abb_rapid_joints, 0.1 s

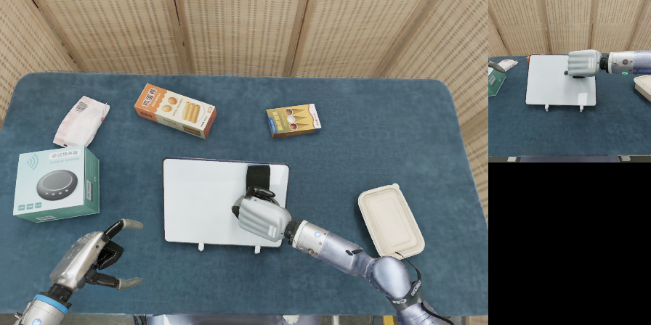R joints 22 -111 71 -81 -62 -34 -143, 428 -42 123, 45 2 -89, -1 100 2, 54, tips -27 90 123, -42 135 140, -45 75 99, -54 73 77, -71 74 70. L joints 15 -71 -40 -128 75 26 6, 284 199 193, 11 -89 -44, 99 14 -5, 93, tips 0 76 136, 9 157 148, 23 79 88, 35 78 70, 53 83 64. Camera 235 -2 847, 37 0 -93, 5 -100 2
T_ROB_R: MoveAbsJ [21.6,-111.2,71.1,-81.4,-62.1,-34.1,-143.1], vmax, fine, tool0;
T_ROB_R: g_MoveTo 53.7;
T_ROB_R: Set_thumb [-26.9,89.8,122.8];
T_ROB_R: Set_index [-41.9,135.3,140.1];
T_ROB_R: Set_middle [-44.8,75.4,99.5];
T_ROB_R: Set_ring [-53.8,73.3,77.5];
T_ROB_R: Set_little [-71.1,74.0,69.9];
T_ROB_L: MoveAbsJ [15.3,-71.1,-40.3,-127.7,74.6,26.3,5.6], vmax, fine, tool0;
T_ROB_L: g_MoveTo 93.2;
T_ROB_L: Set_thumb [-0.4,76.3,136.1];
T_ROB_L: Set_index [9.3,157.2,147.6];
T_ROB_L: Set_middle [22.5,78.7,88.3];
T_ROB_L: Set_ring [34.8,78.4,70.0];
T_ROB_L: Set_little [53.0,83.3,64.3];

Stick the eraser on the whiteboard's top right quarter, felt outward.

T_ROB_R: g_MoveTo 46.3;
T_ROB_R: Set_thumb [-26.9,89.7,123.0];
T_ROB_R: Set_index [-41.9,135.2,140.1];
T_ROB_L: g_MoveTo 98.0;
T_ROB_L: Set_thumb [-0.4,76.8,135.8];
T_ROB_L: Set_index [9.5,156.5,147.8];
